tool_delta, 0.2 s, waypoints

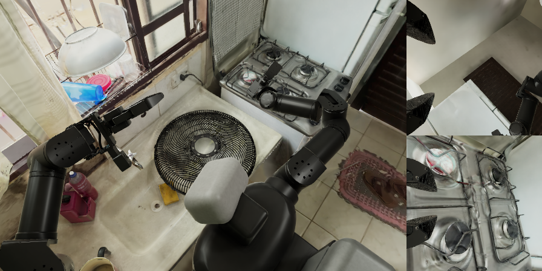R 318 991 1004, 35 64 68, 74 26 -62, 39. L -108 538 516, 87 -24 44, -17 68 71, 80. Camera 1265, 0 82 58, 100 0 0

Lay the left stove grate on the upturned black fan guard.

R503504503499500501501 L500500500500500500499
